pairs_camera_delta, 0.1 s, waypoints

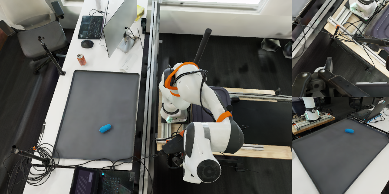R 183 246 876, 1 10 100, 81 -58 5, 87. Camera 1485, 1 -45 -89

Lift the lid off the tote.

position x=+30 y=-47 z=-15 rotation rx=+0.5 ry=-3.5 rz=-1.5 grip=-1
